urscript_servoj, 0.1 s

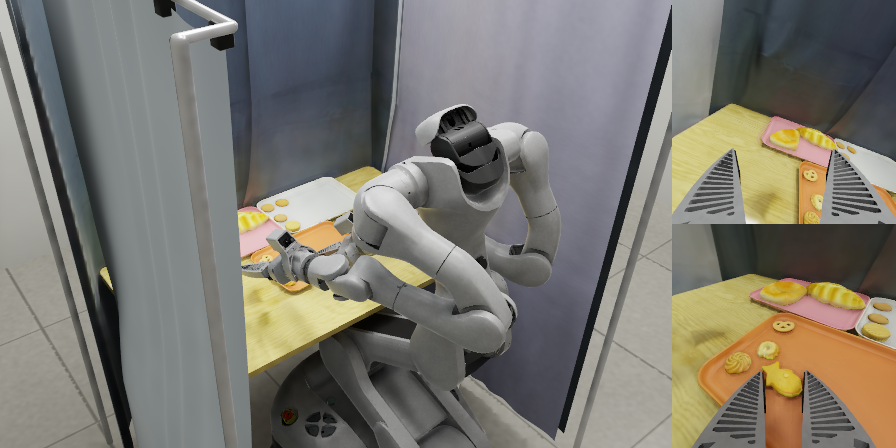R joints -100 -6 -29 -140 -20 -55 16, 404 63 20, 67 48 -57, 58 -81 0, 51. L joints 140 -18 -10 -168 -17 31 -11, 360 264 184, 94 1 -34, 12 -94 31, 119. Camera -851 1013 1235, 64 -53 -56, -64 -77 0
servoj([-1.7477, -0.1096, -0.5100, -2.4504, -0.3499, -0.9513, 0.2868]) # right
rq_move(147) # right
servoj([2.4486, -0.3066, -0.1722, -2.9388, -0.3007, 0.5450, -0.1992]) # left
rq_move(2) # left

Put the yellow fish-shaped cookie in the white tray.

servoj([-1.7418, -0.1067, -0.5092, -2.4510, -0.3496, -0.9652, 0.2921]) # right
rq_move(159) # right
